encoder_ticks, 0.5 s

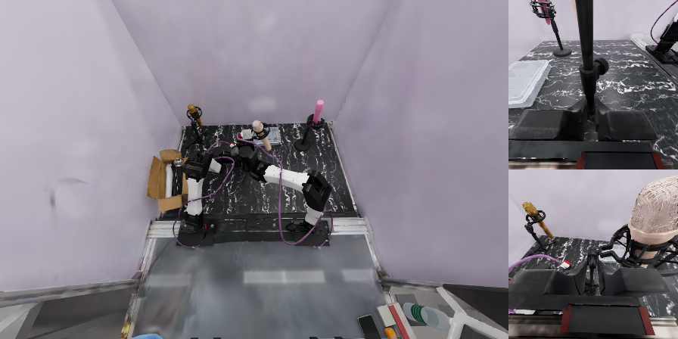R joints 58 99 75 21 51 1, 373 43 288, 99 12 -4, 12 -99 4, 24. L joints -16 129 56 75 74 -1, 381 33 78, 1 -100 2, -100 -1 -2, 13. Camera -197 -22 977, 50 2 -87, 1 -100 -2
2703,3177,2901,2285,2629,2062,24,1870,3518,2691,2905,2894,2033,13

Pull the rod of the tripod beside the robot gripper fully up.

2703,3182,2885,2224,2625,2062,20,1864,3535,2673,2843,2901,2044,0
